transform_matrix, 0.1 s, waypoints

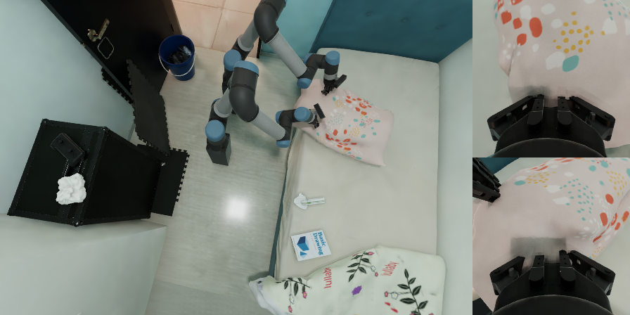R 607 -17 583, 51 33 -79, 55 -84 0, 8. L 664 179 589, 31 -21 -93, -55 -84 0, 17. Camera 221 -673 1881, -5 23 -97, 98 21 0
right matrix: 0.664 0.546 0.511 0.607 0.435 -0.838 0.330 -0.017 0.608 0.003 -0.794 0.583; gripper: 0.008
left matrix: 0.775 -0.548 0.314 0.664 -0.508 -0.837 -0.206 0.179 0.375 0.000 -0.927 0.589; gripper: 0.017

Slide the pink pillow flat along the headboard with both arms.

right matrix: 0.654 0.552 0.516 0.608 0.437 -0.834 0.338 -0.017 0.617 0.005 -0.787 0.587; gripper: 0.000
left matrix: 0.780 -0.539 0.319 0.664 -0.499 -0.842 -0.205 0.178 0.379 0.001 -0.925 0.590; gripper: 0.000
